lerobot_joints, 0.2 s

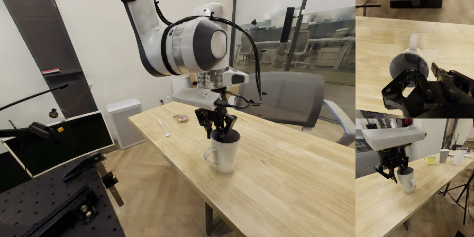R joints 14 27 -6 -135 -7 161 15, 498 57 98, 0 -8 -100, 0 100 -8, 37. Camera 179 -175 385, 53 70 -47, 76 -64 -10
{"j1.pos": 13.7, "j2.pos": 26.5, "j3.pos": -6.1, "j4.pos": -135.1, "j5.pos": -6.8, "j6.pos": 161.5, "j7.pos": 14.6, "grip.pos": 42}

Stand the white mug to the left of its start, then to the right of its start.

{"j1.pos": 13.3, "j2.pos": 25.5, "j3.pos": -5.8, "j4.pos": -135.6, "j5.pos": -6.5, "j6.pos": 160.7, "j7.pos": 14.0, "grip.pos": 42}
